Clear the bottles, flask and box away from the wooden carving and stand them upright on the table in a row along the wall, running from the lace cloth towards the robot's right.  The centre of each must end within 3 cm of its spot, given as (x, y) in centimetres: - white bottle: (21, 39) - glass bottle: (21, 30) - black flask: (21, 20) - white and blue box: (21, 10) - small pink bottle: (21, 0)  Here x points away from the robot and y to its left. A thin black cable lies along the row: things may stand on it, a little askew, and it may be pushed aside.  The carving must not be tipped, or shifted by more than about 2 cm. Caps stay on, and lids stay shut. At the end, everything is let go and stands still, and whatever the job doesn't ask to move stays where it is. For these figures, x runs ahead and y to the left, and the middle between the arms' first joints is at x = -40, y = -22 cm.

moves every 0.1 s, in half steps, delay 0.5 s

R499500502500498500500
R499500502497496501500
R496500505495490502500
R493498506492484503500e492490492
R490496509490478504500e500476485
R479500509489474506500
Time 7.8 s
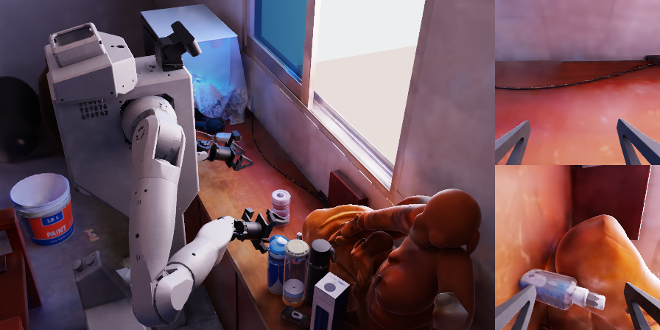C535 R531796580586535537533406512090e444749462 L501800699585539535537501407089e355784634

R466506509486466512500
R472500499483466510500
R469500496486468512500
R463502495488470512500e559418473
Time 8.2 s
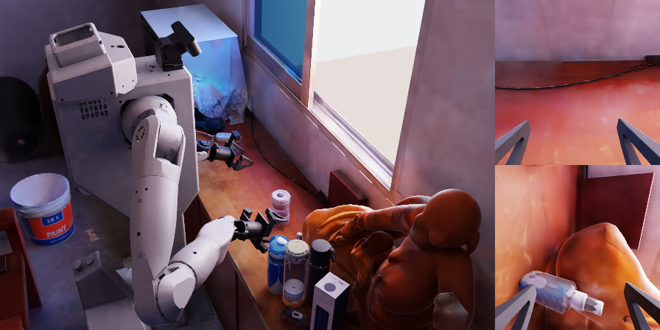C535 R530795581582538542533408519090e446745460 L501800699585539535537501407089e355784634

R460506487492476514500 Le495500511
R459504483494480515500 Le495500511
R463506480496486516500
R463508480498488516500e599396502
